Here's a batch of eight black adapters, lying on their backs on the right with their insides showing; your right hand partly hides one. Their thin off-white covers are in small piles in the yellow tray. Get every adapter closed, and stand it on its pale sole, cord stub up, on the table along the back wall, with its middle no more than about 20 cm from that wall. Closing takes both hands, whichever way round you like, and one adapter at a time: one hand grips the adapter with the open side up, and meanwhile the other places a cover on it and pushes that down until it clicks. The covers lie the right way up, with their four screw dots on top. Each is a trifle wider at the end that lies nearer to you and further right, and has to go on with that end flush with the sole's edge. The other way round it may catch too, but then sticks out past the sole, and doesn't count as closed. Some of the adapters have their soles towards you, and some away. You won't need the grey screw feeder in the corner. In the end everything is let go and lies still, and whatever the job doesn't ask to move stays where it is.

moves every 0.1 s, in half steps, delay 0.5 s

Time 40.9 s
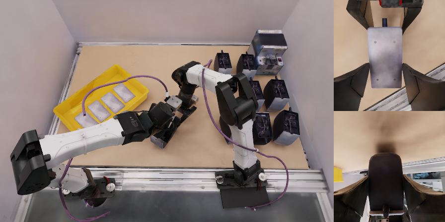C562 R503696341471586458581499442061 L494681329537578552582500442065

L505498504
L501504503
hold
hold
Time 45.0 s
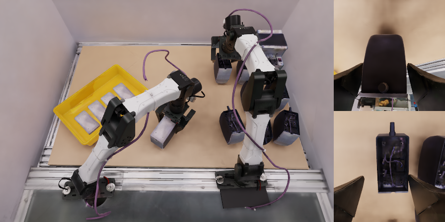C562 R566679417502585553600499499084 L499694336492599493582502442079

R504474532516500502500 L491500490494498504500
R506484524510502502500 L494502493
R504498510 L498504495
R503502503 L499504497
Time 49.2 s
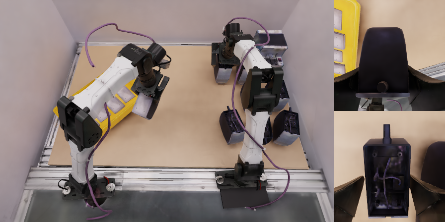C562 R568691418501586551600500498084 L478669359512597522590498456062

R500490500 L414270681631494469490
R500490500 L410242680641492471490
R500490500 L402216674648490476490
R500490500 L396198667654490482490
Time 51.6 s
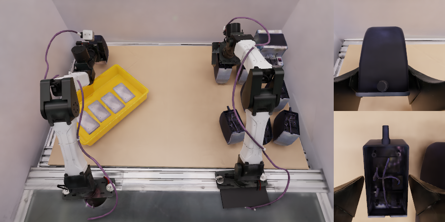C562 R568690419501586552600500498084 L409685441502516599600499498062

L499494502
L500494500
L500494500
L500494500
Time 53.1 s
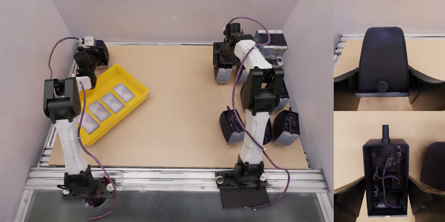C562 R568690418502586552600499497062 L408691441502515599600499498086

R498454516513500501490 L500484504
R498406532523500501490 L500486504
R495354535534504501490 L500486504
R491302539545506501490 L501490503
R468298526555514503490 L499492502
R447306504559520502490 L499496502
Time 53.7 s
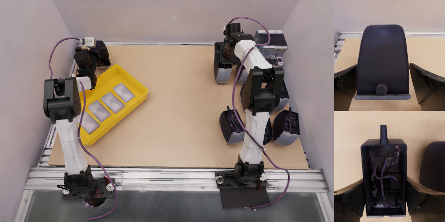C562 R568690418502586552600499497062 L408692441502515599600499498087

R418340458556526505490 L499496502
R392372426551528508490
R383402412546530510490
R388420414543534511490
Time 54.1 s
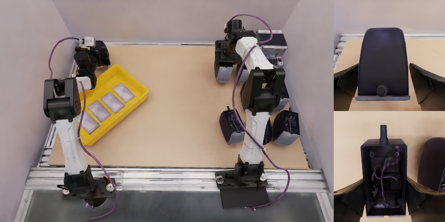C562 R568683418502586552600500496062 L408690441502513599600499498087

R399430418544538509490
R410434418542542508490
R415434416543544506490
R417438411541544506490
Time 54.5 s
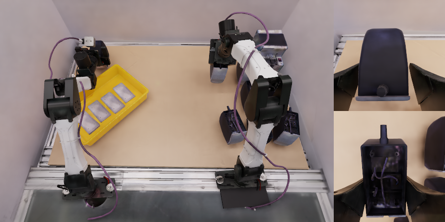C562 R556675404507583556599499490062 L408690442502513599600499498087

R421446401537544504490
R429456394532542500490
R436462390531542497490
R441464390530540495490
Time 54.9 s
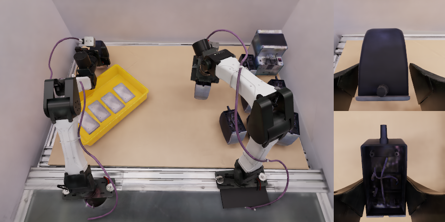C562 R535676380511582557598499482062 L408690442502513599600499498087

R440470396526536493490
R435478405523532490490
R434488424523528492490
R440494435523524492490
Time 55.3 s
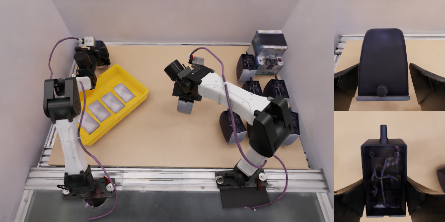C562 R519675362515580558597500474062 L408690442502513599600499498087

R458500455521520491490
R470502468519516490490
R489500489517510490490
R500498500516506487490
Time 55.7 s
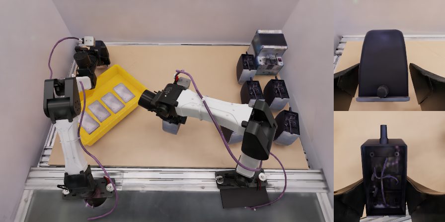C562 R504677340521580556594499466062 L408690442502513599600499498087

R513488510516504487490
R517478516516502487490
R518474514515498489490
R518470514515498489490
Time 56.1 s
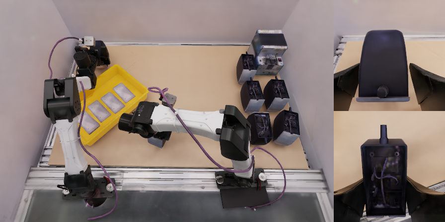C562 R492682329524580555592500460062 L408690442502513599600499498087

R518470514515498489490
R518470514515498489490
R518472514515496489490
R519476516515496489490
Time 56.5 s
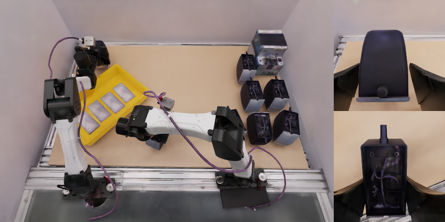C562 R490685328526580554590500457062 L408690442502513599600499498087

R519482518515498489490
R514484519514498493490
R508486516511498494490
R504492512508498497490
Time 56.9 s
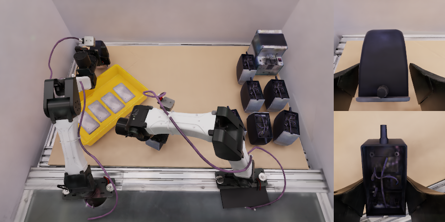C562 R490683327526580554590500457062 L408690442502513599600499498087

R500494506
R499498504
hold
hold
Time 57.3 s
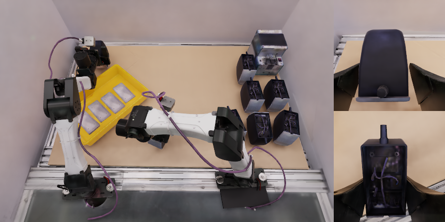C562 R493682328529576558591497458062 L408690442502513599600499498087

hold
R496510500499500504490 L502494494506500500500
R490518503500500506490 L504486491513500501500
R488534502 L503488486509500499500
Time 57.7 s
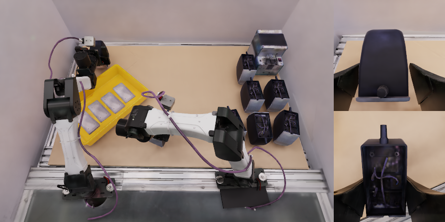C562 R493681329529574560591498458062 L408690442502513599600499498087

R490550503 L504492480503500499500
R498558499 L505478472
R505558498499500497490 L505452467
R506548496 L502418451
R503540497496500499490 L502394441
R504544491493500497490 L498398415498496499500
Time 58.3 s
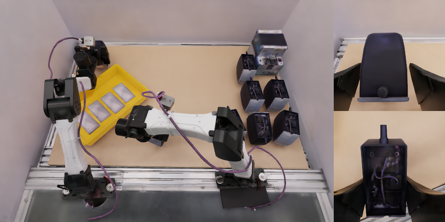C562 R491682330528575560591500458062 L408689442502510599600500498087

R504550484488502497490 L492412397494492500500
R506554481487502495528 L492460380477480499500
R506558479483502493528 L492498376461468500500
R505556476483502495525 L513544376444454499495
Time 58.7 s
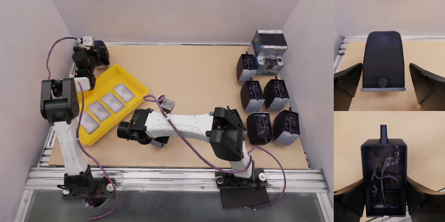C562 R492687330528575560591500458062 L408682437502511599600500498087

R504560469476502495500 L535578376432444496495
R504560474468498498500 L563600375423442493493
R505558478461496501500 L568610370420440489500
R512550492444494510500 L557596370424436486493
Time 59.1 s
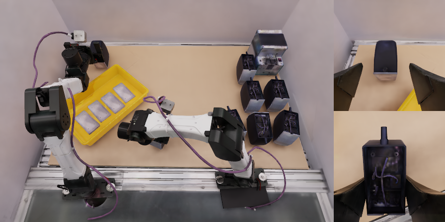C562 R492687330528573562591500458086 L407666422496513599600500504087

R517542505431494517500 L550568376431434485495
R521532513420494528500 L554558382437434481493
R514524508412492538500 L560570384435436478500
R502526494407490544500 L562588394439440475494
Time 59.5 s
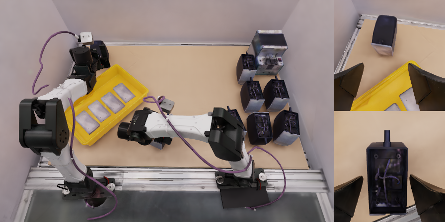C562 R492687331528573562591500459088 L417671409481537591598501520081

R490524487403488549500 L562592404444444473500
R477516487403488554500 L547590433461454480500
R476514484402488555500 L536588459476466484500
R475532481401488553500 L519592473486480492500
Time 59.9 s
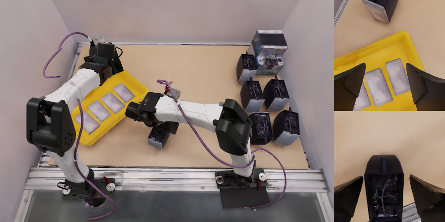C562 R499686340525587543590495457088 L432675396467565569589498545073

R475544477399488552500 L509596482491488496500
R469550475406492551500 L501592477488494502500
R465550475414494552500 L497588469485496505500
R465548475433498544500 L499568471485498505500
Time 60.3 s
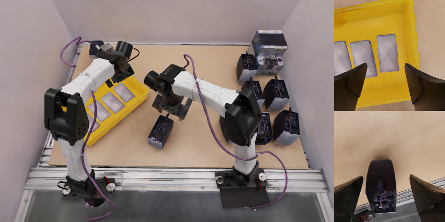C562 R503683347509599514590498456088 L442684389464580549578497563070

R464544477446500537500 L500552474488498504500
R464532477461502532500 L501542477490498503500
R462520476469502529500 L499540476488498504500
R464516477472504527500 L500542474488500504500
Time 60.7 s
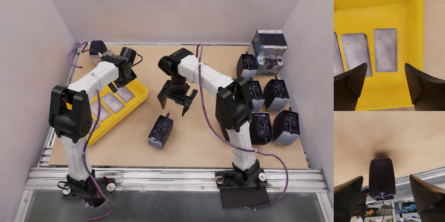C562 R505687351498599483590495458088 L443691389464581546575496566070

R466516478472506526500 L498540473488500504500
R465518479473506524500 L497538475488500504500
R467520480473506524500 L499526482492500503500
R469518481476506523500 L499512493
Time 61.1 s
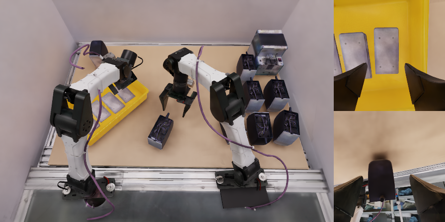C562 R506691351492595468592494460088 L443694389464581546575496566070

R468508483480506522500
R470498484485506520500
R472492484489504517500 L499496502
R477492488492504514500 L497496501
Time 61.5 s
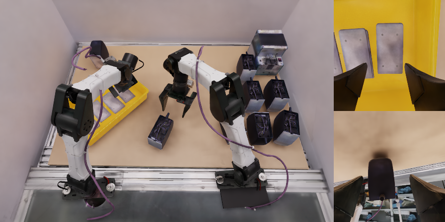C562 R505692351491594466592495461088 L443698386463582543575500566070

R484492491494504510500 L497496501
R490494494495502507500 L499496502
R493494495 L499496502
R496496499 L500496500
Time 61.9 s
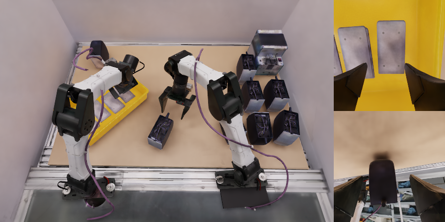C562 R503694349486591460591497459088 L443699385462583541575501566070

L499496502
L499496502
L500496500
L500496500
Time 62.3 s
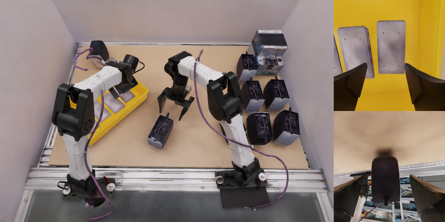C562 R502694348481589458591499458088 L443699385462583541575501566070

L500496500
L499496502
L499496502
hold
L500496500
hold
R496500499500500500500 L499500508
R490502494497502503500 L498504514
R483508484496502505500 L498514525
R476512475493502506500 L498524536503502499500
R473516465493502506493 L497532535
R473516459494502504493 L497536529
R478510463495502502492 L497526525500502500500
R483500474 L495520517
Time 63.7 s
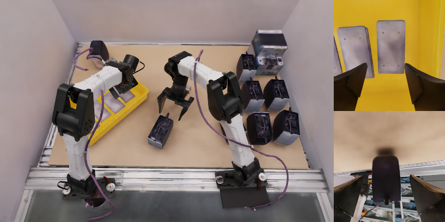C562 R501693348480588457591500458088 L443699386462583542575501566070

R486490486500504504500 L492514514
R490488492502504505500 L494508515
R491484494502504505500 L494506515
R491484494502504505500 L492506514
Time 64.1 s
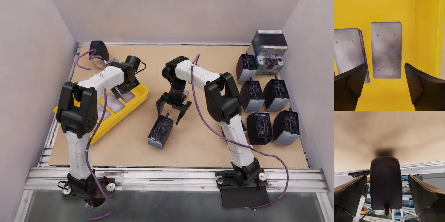C562 R499697343482586453591497460081 L444703388462583542575501566070

R492482493502504505500 L492506514
R492482493502504505500 L492506514
R493482495502504505500 L493506512
R492486499 L496504509
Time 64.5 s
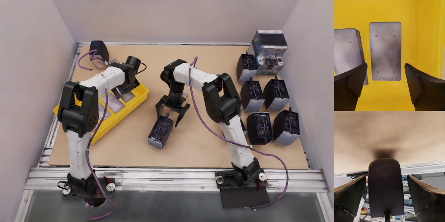C562 R498698342482586453591497460079 L444704388462583541575501566070

R496494500 L501500507
L505496504
R501506498 L506498502
R501504498
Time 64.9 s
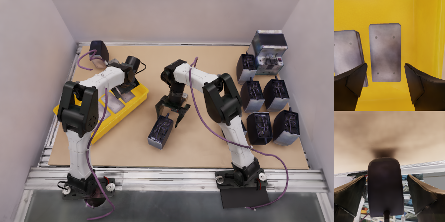C562 R498697341481586453591498458079 L443705389462583541575502566070

hold
hold
hold
hold
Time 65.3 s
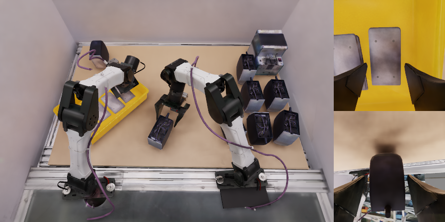C562 R497696341479586454590500457079 L443705390462582542576501565070

R502502501500498500461 L500504500
R502502501500498500461 L499508502501498498500
R502502501500498500473 L498512499
R500502500500498500481 L494516498
R500502500500498500481 L493514495
R500502500500500500481 L492514493
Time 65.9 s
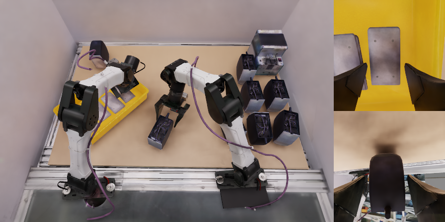C562 R497696341479586454590500457068 L443705390463583542576501565070

L492516488
L490516487
L491516485495498502500
L491516485495498502500
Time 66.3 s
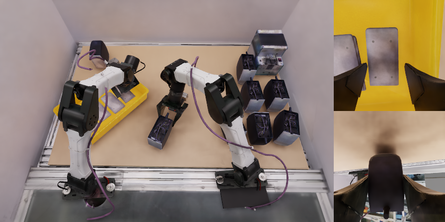C562 R497696341479586454590499457061 L444705391464582544576499565070

L491516485495498502500
L492512488
L494508493
L498502499
hold
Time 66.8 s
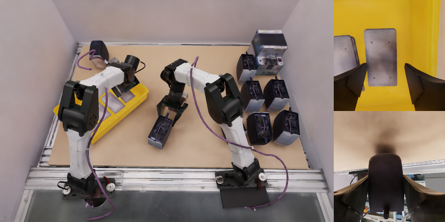C562 R497696341479586454590499457061 L444706391464582544576499565070

hold
hold
hold
hold
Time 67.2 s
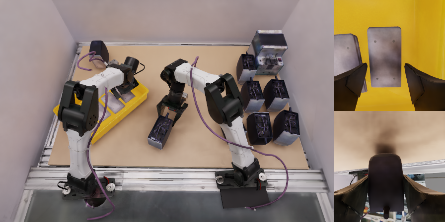C562 R497696341479586454590499457061 L443707390463583542576501566070

hold
L500498500500500500470
L500498500500500500470
L500498500500500500479
L500498500500500500481
L500498500500500500481
L500498500500500500481
L500488500502500501490
